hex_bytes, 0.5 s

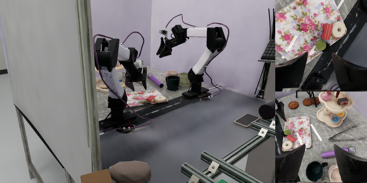R 142 334 1561, -93 35 -14, -15 0 99, 87. L 11 469 1274, 37 78 50, 92 -25 -29, 70. Camera 583, 0 36 93, 100 0 0

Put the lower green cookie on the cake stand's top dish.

80080080080080080000076F88F8457F47C28272F9
